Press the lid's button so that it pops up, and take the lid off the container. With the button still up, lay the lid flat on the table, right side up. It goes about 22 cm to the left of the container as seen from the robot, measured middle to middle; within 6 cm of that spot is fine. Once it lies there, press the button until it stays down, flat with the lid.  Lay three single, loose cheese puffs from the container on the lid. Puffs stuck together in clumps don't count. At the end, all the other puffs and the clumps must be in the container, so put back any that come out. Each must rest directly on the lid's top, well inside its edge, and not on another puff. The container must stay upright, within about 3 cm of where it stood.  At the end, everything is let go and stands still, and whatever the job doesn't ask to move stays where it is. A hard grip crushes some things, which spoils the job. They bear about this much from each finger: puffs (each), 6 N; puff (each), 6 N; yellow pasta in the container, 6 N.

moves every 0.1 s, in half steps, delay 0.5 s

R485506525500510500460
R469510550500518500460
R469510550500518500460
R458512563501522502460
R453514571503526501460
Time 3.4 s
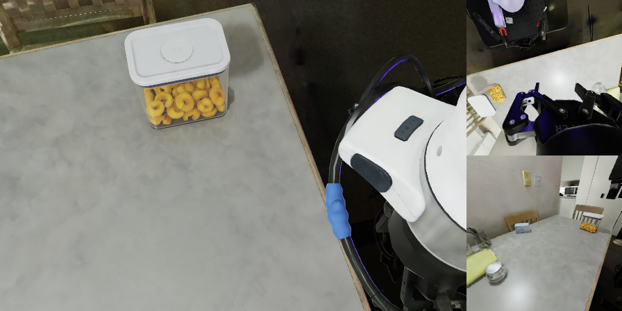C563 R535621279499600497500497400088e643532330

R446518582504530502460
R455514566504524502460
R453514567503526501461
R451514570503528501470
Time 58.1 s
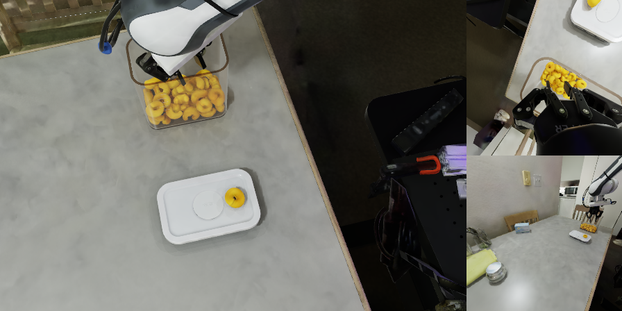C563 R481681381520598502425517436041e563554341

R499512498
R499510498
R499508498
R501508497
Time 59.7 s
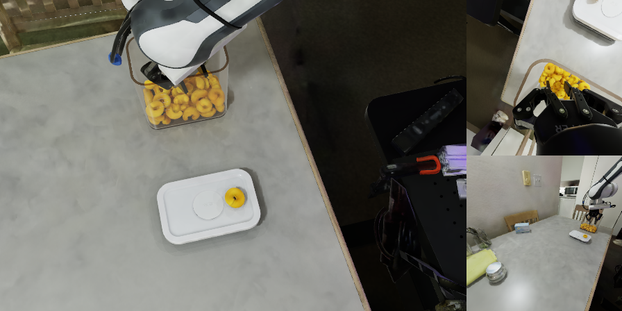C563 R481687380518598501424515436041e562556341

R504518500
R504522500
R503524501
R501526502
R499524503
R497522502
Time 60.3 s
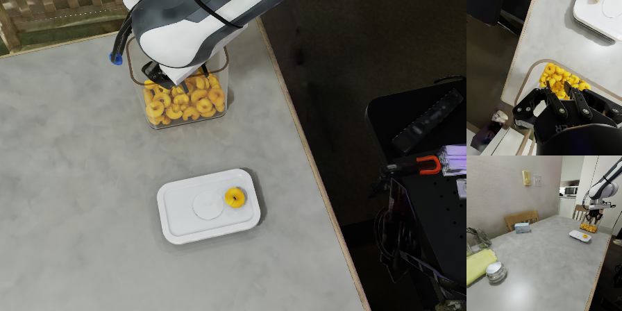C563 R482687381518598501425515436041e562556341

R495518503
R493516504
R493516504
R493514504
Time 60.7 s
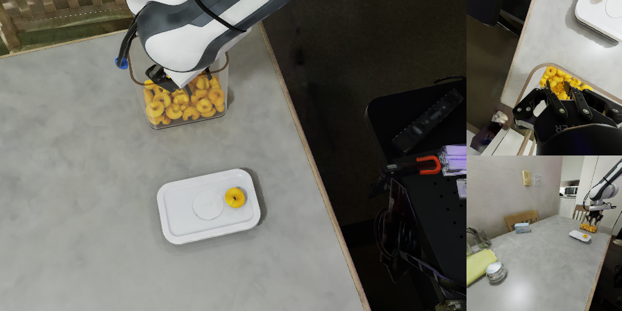C563 R483688380518598501424515436041e562556341

R493510504
R492506502
R492500502
R494498501
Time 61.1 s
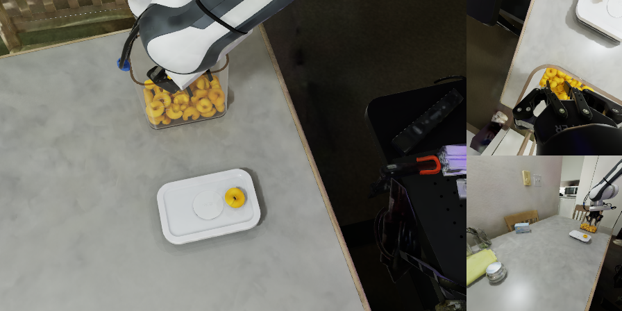C563 R483689380518598501424514436041e562556341

hold
hold
hold
hold
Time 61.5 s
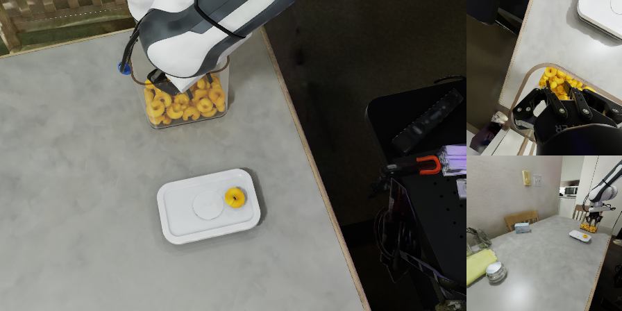C563 R483691381518598502425515436041e561557341

R503498498
R503498498
R503498498
R503498498
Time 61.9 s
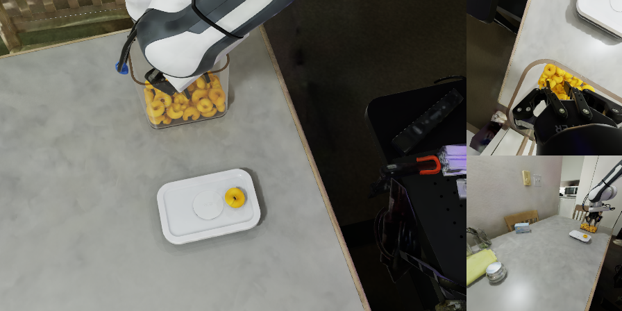C563 R482691381518598502425515436041e560557341

hold
hold
hold
hold
R500498500500500500493
R500498500500500500493
R500498500500500500495
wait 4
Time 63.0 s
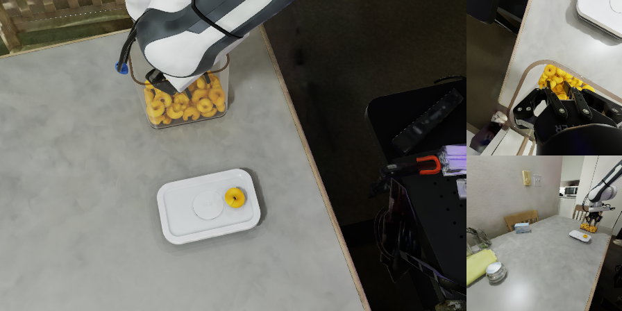C563 R482691381518598501425515436036e560557341

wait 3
R505486497499500498500
R510474494
R506460494
R502450496
R495424496
R489404497
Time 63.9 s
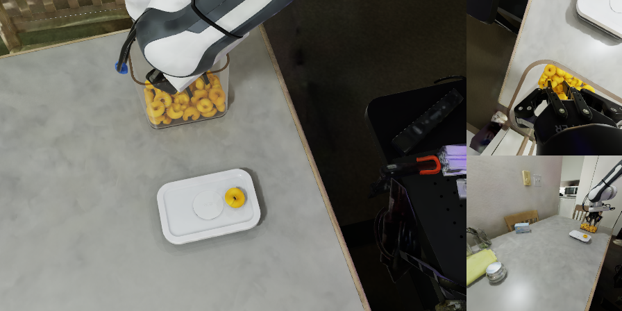C563 R482691381518598501425515436033e561557341

R483386498
R477376500
R473374502
R471376505
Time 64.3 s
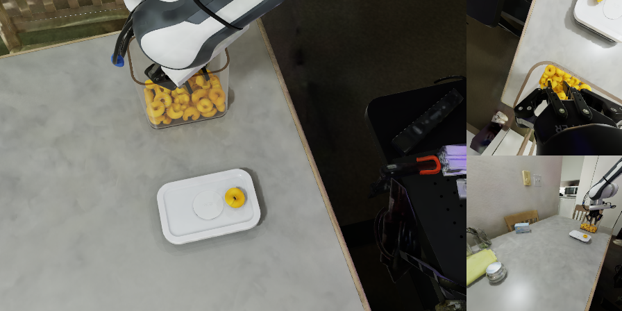C563 R482686380519598501425515436033e562555341

R480418505
R490456506506498499500
R497490506506498499500
R501506506506498499500
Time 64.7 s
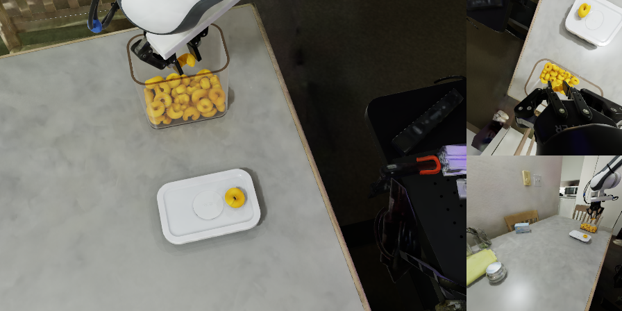C563 R479667379518598499424513436033e567550340

R501508506508498498500
R501508506508498498500
R500508504506500499500
R501508502
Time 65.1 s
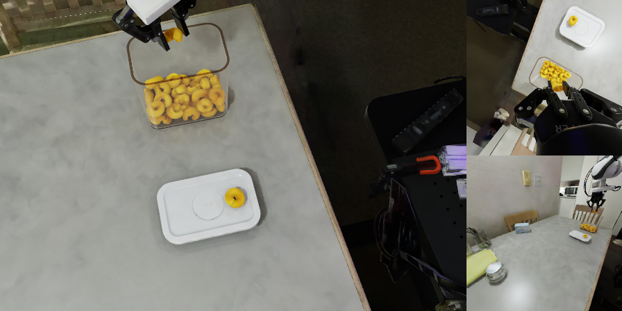C563 R476656379517598498424512436033e569548339

R499506503
R499504503
R497502502
R497502502
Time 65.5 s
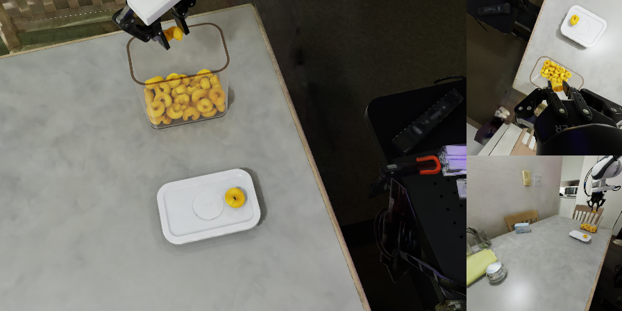C563 R476656380518598500425514435033e569548339

hold
hold
hold
hold
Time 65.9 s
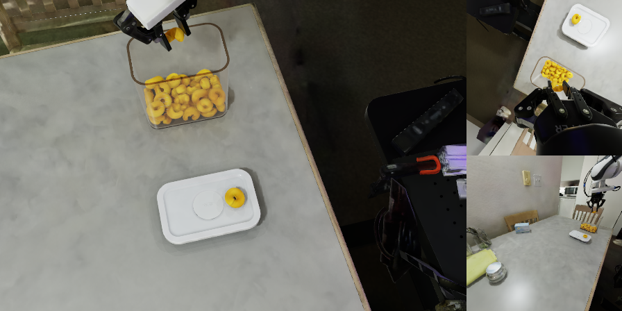C563 R477657380519598501425515436033e569548339

hold
R498484473
R497468446498500504500
R500468419500500507500
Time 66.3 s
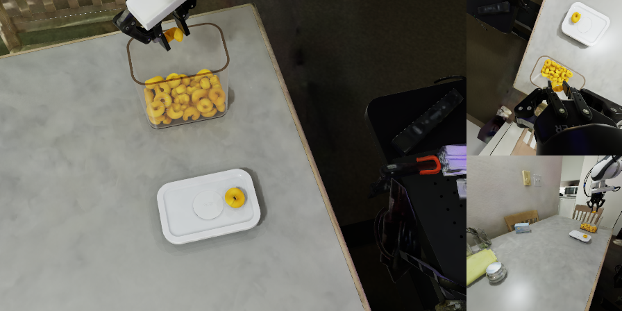C563 R476657380518598502424515436033e569548339

R506470399499500510500
R513478395497500511500
R520484396497500511500
R521488397496500509500
R522488402496500509500
R521490400495500512500
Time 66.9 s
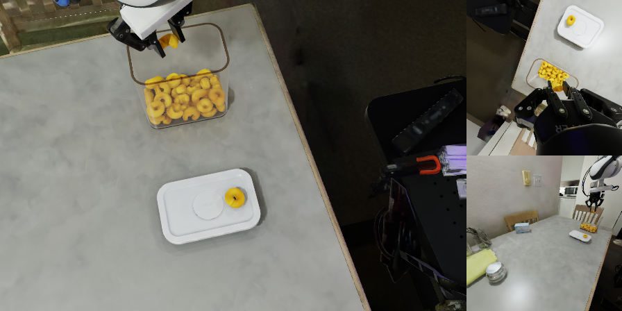C563 R474656374517599502424514436033e570547337

R520490398495502512500
R522490402495502512500
R522498402495502512500
R520508403495502512500
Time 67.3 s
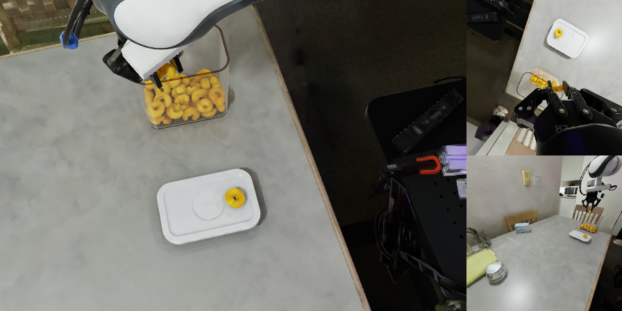C563 R474654359512599502424511436033e575543332

R520516407495502512500
R519538422496502509500
R516554435496502505500
R515562450
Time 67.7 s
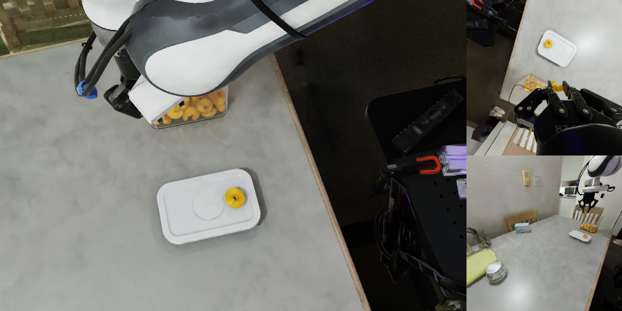C563 R475655345507600502423506436033e579540329

R509576467
R501588478
R497592488
R494592490
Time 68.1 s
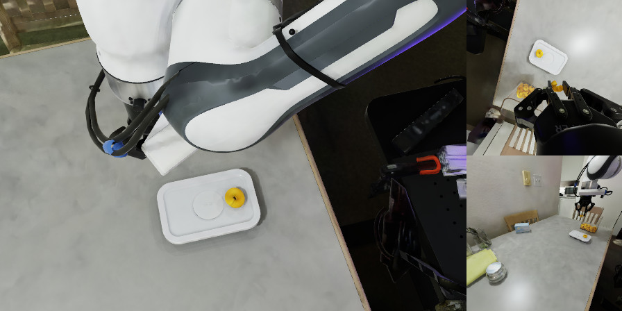C563 R477659333501600502423502436033e582539326

R494584490
R493572488
R494558490
R494546490
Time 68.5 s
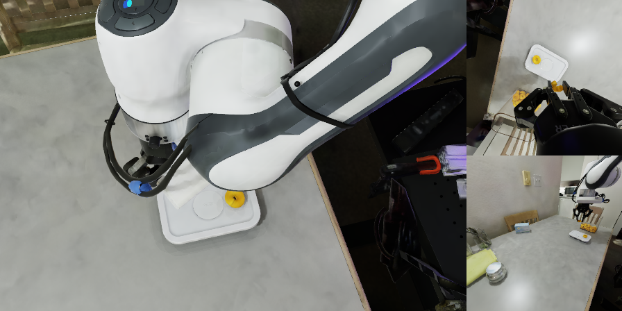C563 R479670328501600502423502436033e579540325

R492528491
R491522489
R491520489
R491520489
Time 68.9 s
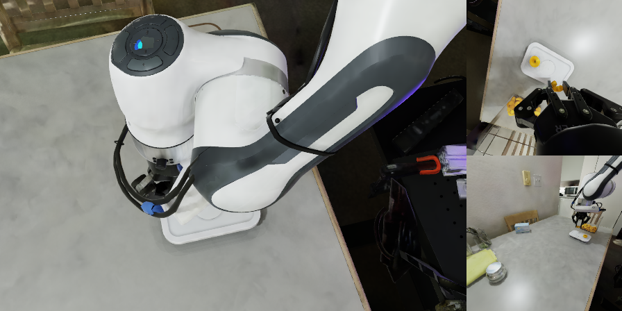C563 R479683328501600502423502436033e572545324

R491522489
R492522491
R491522492
R491518492
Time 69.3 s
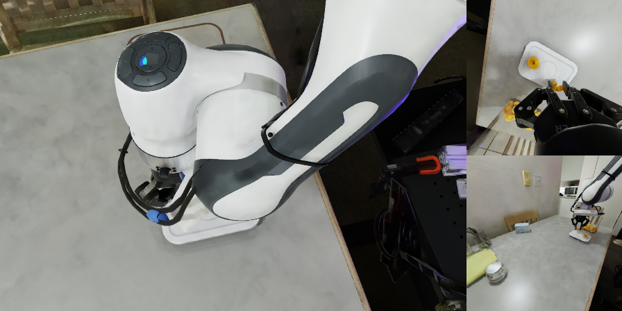C563 R479688328501600502423502436033e569547324

R490512490
R490508490
R490504490
R488502491
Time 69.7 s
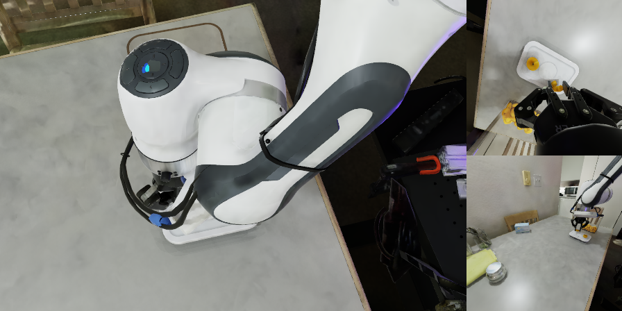C563 R479690328501600502423502436033e568548324

R488502491
R488502491
R491502492
R494502497
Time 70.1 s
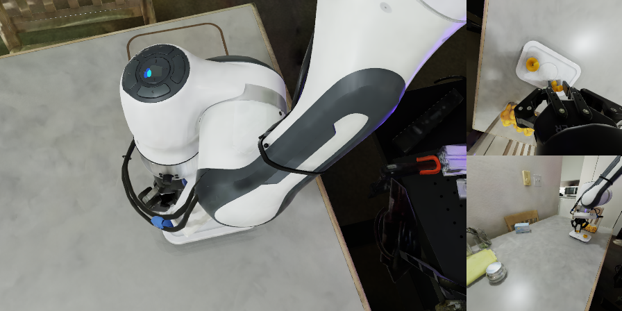C563 R480692328501600502423502436033e567549324

hold
R500500504
R502500503
hold
R503498498
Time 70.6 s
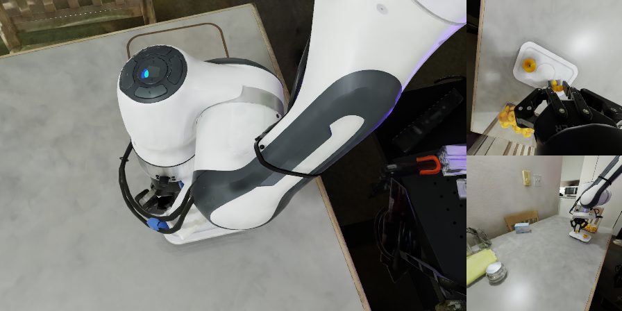C563 R478692327500600501422500437033e566549324

R503498498
R503498498
hold
hold
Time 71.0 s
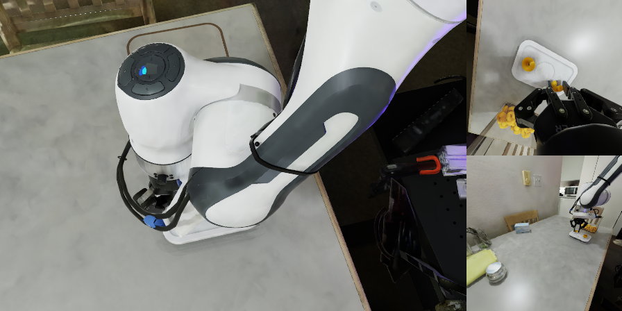C563 R478693327500600500423500437033e566550324

hold
R501498502501500502506
R501498502501500502506
R501498502501500502506
